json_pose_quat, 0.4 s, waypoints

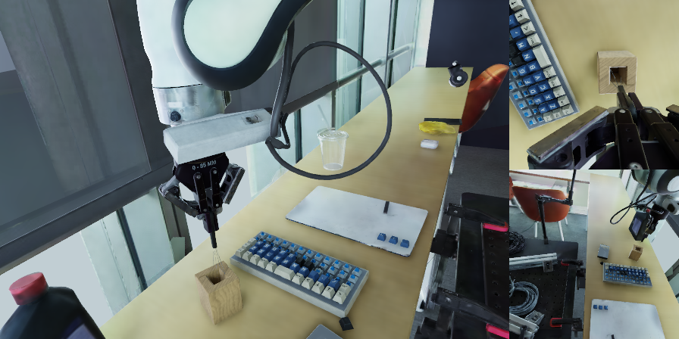R 665 275 180, -1 2 -100, 39 92 2, 8. Camera 352 557 450, 56 -72 -41, -81 -57 -9
{"arm": {"position": [0.665, 0.275, 0.180], "rotation": [0.009, -0.198, -0.980, -0.011], "gripper": 0.008}}

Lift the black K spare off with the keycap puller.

{"arm": {"position": [0.666, 0.281, 0.178], "rotation": [-0.003, -0.194, -0.981, 0.000], "gripper": 0.000}}
